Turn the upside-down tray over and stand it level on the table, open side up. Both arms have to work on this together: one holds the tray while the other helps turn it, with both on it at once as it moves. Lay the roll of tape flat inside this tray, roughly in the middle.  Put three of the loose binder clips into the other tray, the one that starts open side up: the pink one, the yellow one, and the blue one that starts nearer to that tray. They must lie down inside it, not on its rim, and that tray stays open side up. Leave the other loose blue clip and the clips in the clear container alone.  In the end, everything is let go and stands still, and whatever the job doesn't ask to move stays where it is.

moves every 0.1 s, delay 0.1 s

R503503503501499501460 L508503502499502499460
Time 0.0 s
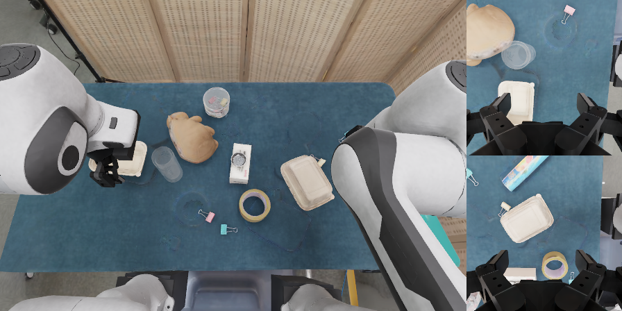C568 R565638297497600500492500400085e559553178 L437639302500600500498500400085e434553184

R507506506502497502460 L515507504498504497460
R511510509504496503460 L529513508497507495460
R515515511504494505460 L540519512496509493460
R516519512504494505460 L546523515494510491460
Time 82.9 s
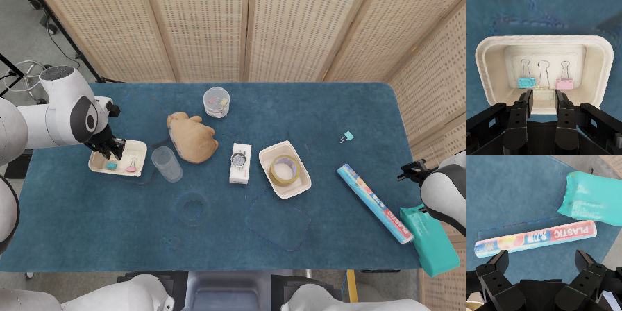C568 R624672292500600500542500409085e586551196 L401693326498598479599500490028e424553253

hold
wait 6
L501506502
L501514504
L501521505
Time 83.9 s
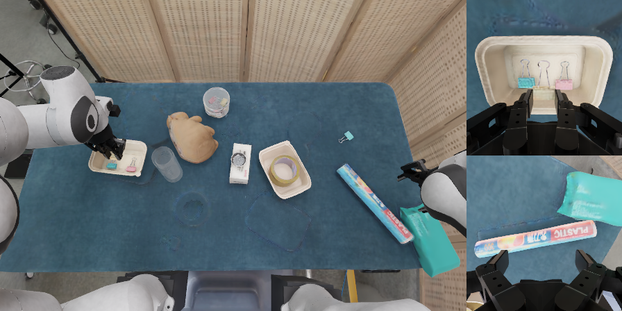C568 R624672292500600500542500409085e586551196 L401693326498598479600500490028e424553253

L501528504
L501529503
L500528503
L499522503
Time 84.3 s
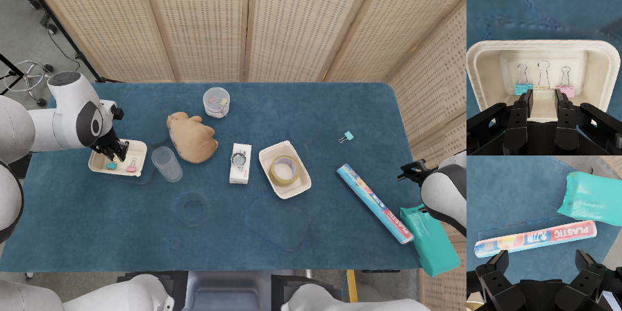C568 R624672292500600500542500409085e586551196 L402699327498598479599500490028e422555257

L498518504
L498512504
L497508504
L497505503500499500514
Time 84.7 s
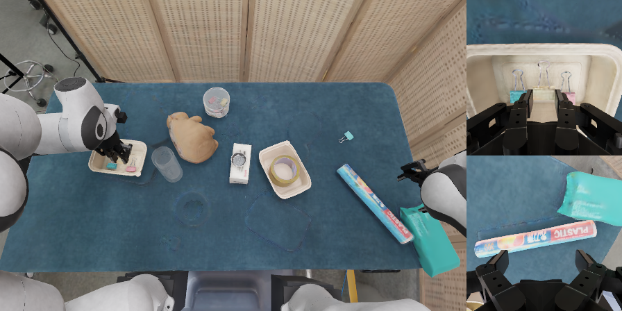C568 R624672292500600500542500409085e586551196 L402703327498598479599500490028e421557260

L497504503500499500512
L497504503500499500512
L497504503500499500507
L497504502
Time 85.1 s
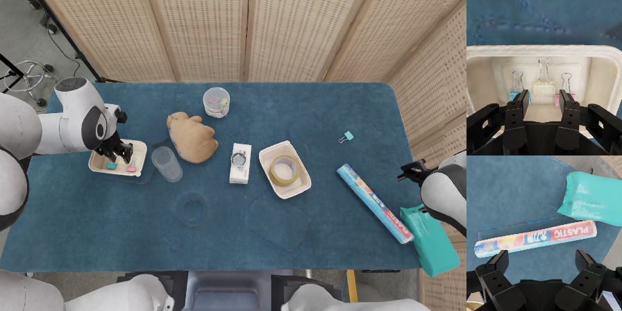C568 R624672292500600500542500409085e586551196 L402704327498598479600500490041e421557260

L498503502
L499502501
hold
hold
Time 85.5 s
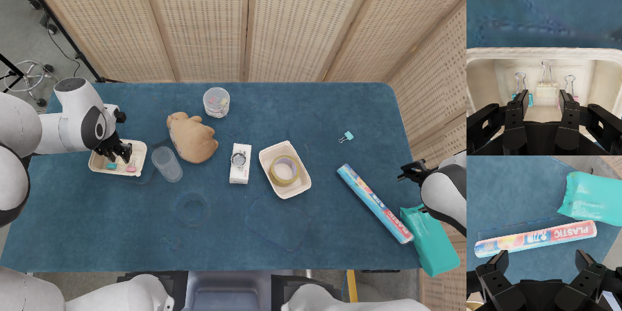C568 R624672292500600500542500409085e586551196 L401705327498598479600500491041e420558261

hold
hold
L501492499
L501486499
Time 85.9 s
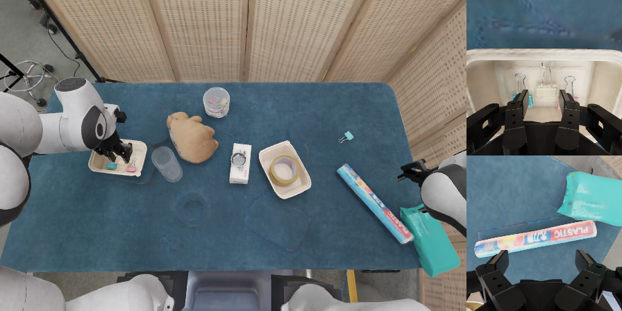C568 R624672292500600500542500409085e586551196 L401705328498598479600500491041e420558261

L501468497
L501451495
L502435493
L505425492
